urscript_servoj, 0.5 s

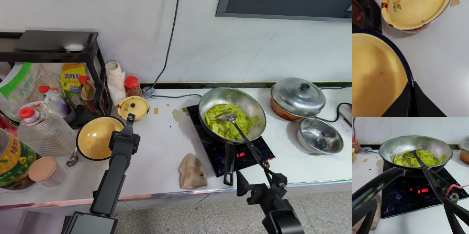R joints 1 6 -1 -113 -6 -1 42, 448 -227 189, 94 1 -34, 1 -100 0, 99. L joints 41 -12 -26 58 9 6 -60, 639 222 103, 58 14 -80, -13 -95 -27, 5. Camera 312 88 736, 56 -11 -82, -8 -99 8
servoj([0.0214, 0.1076, -0.0186, -1.9757, -0.1093, -0.0212, 0.7354]) # right
rq_move(3) # right
servoj([0.7162, -0.2018, -0.4609, 1.0085, 0.1620, 0.0989, -1.0538]) # left
rq_move(243) # left

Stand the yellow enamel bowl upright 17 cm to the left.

servoj([0.6993, -0.2135, -0.4497, 0.9571, 0.1798, 0.0851, -1.0192]) # left
rq_move(255) # left
